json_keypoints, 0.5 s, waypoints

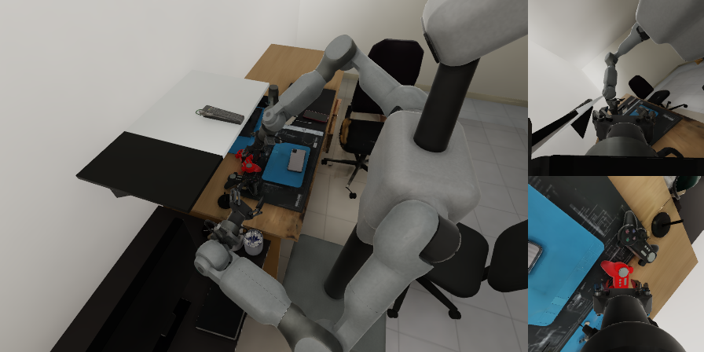R 596 -249 41, 39 6 -92, 70 63 34, 70. L 441 54 256, -10 -100 1, -76 7 -65, 89. Camera 229 561 963, 22 -61 -76, -94 -33 0
{"right": {"points": [548.6, -256.2, 151.7, 564.0, -277.0, 26.1, 627.1, -220.0, 56.9]}, "left": {"points": [452.9, 173.5, 255.2, 399.8, 57.8, 221.0, 482.4, 50.3, 291.4]}}

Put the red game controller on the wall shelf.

{"right": {"points": [552.8, -254.9, 142.3, 567.7, -276.2, 16.5, 631.9, -219.1, 47.7]}, "left": {"points": [452.9, 173.5, 255.2, 399.6, 57.9, 220.8, 482.7, 50.2, 291.4]}}
